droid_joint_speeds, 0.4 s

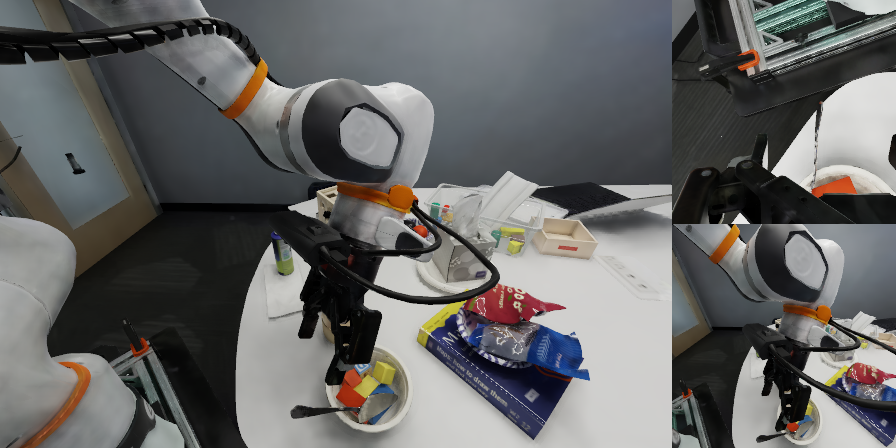R joints -20 -13 0 -148 -14 105 6, 242 -150 225, -56 -4 -83, 26 94 -22, 87. Camera 122 -329 563, 58 62 -52, 71 -70 -5

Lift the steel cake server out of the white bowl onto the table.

[0.00, 0.01, 0.02, 0.01, 0.01, -0.01, 0.00, 0.00]
